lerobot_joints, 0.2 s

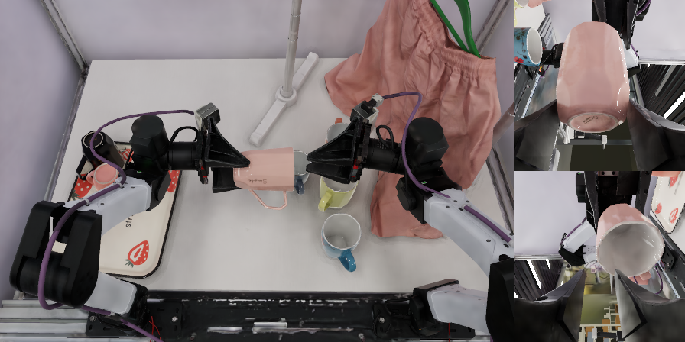R joints 15 70 36 33 -61 90, 235 -67 281, 22 98 -1, -2 0 -100, 35. L joints -15 83 37 42 75 -87, 232 64 244, 0 -100 -1, 2 -1 100, 73. Camera -170 17 948, 50 3 -87, 1 -100 -3
{"right_j1.pos": 14.8, "right_j2.pos": 70.2, "right_j3.pos": 36.2, "right_j4.pos": 33.2, "right_j5.pos": -61.5, "right_j6.pos": 90.0, "right_grip.pos": 42, "left_j1.pos": -14.9, "left_j2.pos": 83.0, "left_j3.pos": 37.2, "left_j4.pos": 42.3, "left_j5.pos": 74.6, "left_j6.pos": -87.1, "left_grip.pos": 88}

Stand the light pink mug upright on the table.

{"right_j1.pos": 16.0, "right_j2.pos": 71.5, "right_j3.pos": 37.2, "right_j4.pos": 33.5, "right_j5.pos": -60.2, "right_j6.pos": 89.9, "right_grip.pos": 42, "left_j1.pos": -14.9, "left_j2.pos": 83.0, "left_j3.pos": 37.0, "left_j4.pos": 42.6, "left_j5.pos": 74.1, "left_j6.pos": -87.1, "left_grip.pos": 39}
